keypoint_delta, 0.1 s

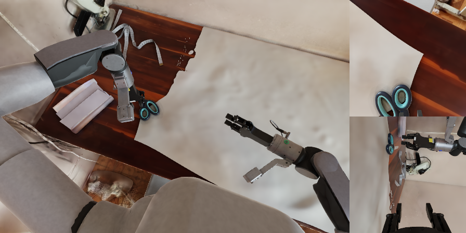R 183 606 215, -80 15 57, -15 -99 5, 44. L -149 690 309, 8 99 -14, -98 6 -17, 25. Camera 756, 0 94 35, 100 0 0

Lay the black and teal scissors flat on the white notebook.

R500500500499495500501504500 L512502505484498496493502494
